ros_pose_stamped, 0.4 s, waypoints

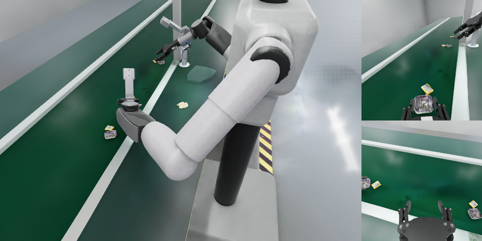R 468 -327 140, 80 20 -57, 25 -97 1, 70. L 517 -36 53, 49 -76 -42, -87 -48 -15, 50. Camera 65 684 663, 20 -71 -67, -96 -27 0
right_pose: {position: {x: 0.4677, y: -0.3272, z: 0.1399}, orientation: {x: -0.878, y: -0.113, z: -0.461, w: 0.055}}
right_gripper: {position: 0.0704}
left_pose: {position: {x: 0.5171, y: -0.0356, z: 0.0526}, orientation: {x: 0.705, y: -0.464, z: 0.491, w: 0.216}}
left_gripper: {position: 0.0500}

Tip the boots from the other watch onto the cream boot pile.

left_pose: {position: {x: 0.5665, y: -0.0219, z: 0.0023}, orientation: {x: 0.751, y: -0.387, z: 0.477, w: 0.243}}
left_gripper: {position: 0.0396}
